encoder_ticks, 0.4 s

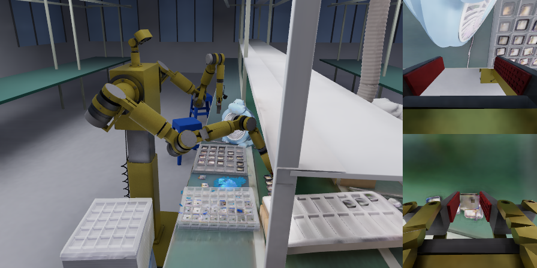R joints -39 94 -142 53 27 -64 -145, 721 -169 53, 43 22 -88, 19 -97 -15, 36. L joints -138 -71 116 -116 -59 143 -57, 406 426 218, -2 0 -100, -1 -100 0, 83. Camera 492 -1495 761, -10 93 -34, 99 11 0
1602,3119,437,2655,2359,1315,398,36,481,1235,3367,733,1377,3671,1399,83

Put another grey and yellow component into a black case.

1578,3104,435,2690,2347,1312,408,32,481,1235,3367,733,1377,3671,1399,83
